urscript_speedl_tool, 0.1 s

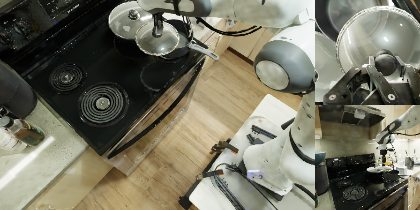R 0 671 641, 1 100 -1, 16 -1 -99, 41. Camera 866, 0 91 41, 100 0 0

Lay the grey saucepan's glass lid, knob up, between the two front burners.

speedl(in_tool([-0.060, 0.049, 0.002, 0.02, 0.01, 0.13]), a=5)
rq_move(251)
